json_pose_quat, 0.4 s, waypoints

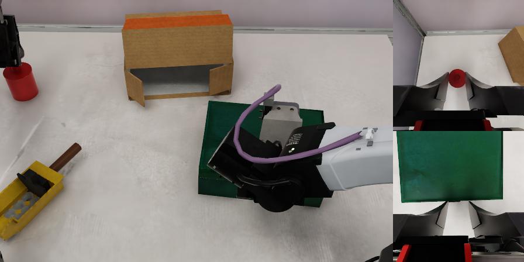R 202 -132 76, 75 -12 -65, -11 -99 5, 53. L 510 396 120, 92 -2 -40, -3 -100 0, 39. Camera -246 -5 699, 67 0 -74, 1 -100 1
{"right": {"position": [0.202, -0.132, 0.076], "rotation": [0.047, 0.907, -0.038, 0.418], "gripper": 0.053}, "left": {"position": [0.510, 0.396, 0.120], "rotation": [0.007, 0.836, -0.012, 0.549], "gripper": 0.039}}

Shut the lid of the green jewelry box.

{"right": {"position": [0.211, -0.123, 0.088], "rotation": [0.029, 0.897, -0.054, 0.437], "gripper": 0.054}, "left": {"rotation": [0.007, 0.835, -0.012, 0.549], "gripper": 0.040}}
